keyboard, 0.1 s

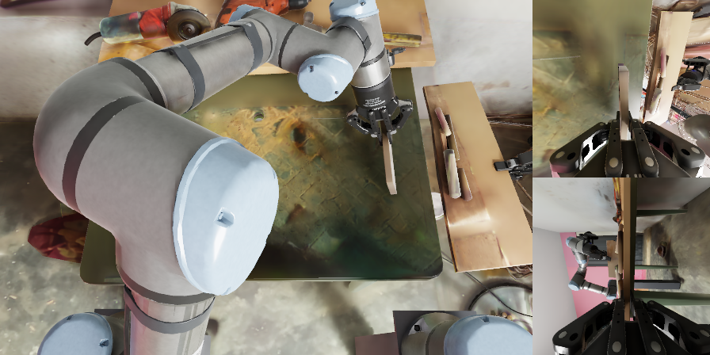R 503 837 382, -99 -6 -11, -6 100 -1, 12. L 227 749 416, 35 88 -32, 92 -38 -5, 17. Camera 839, -4 92 40, 100 4 0

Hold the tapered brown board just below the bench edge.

R> a4 r2 x12 L> a6 f1 s1 l1 x17
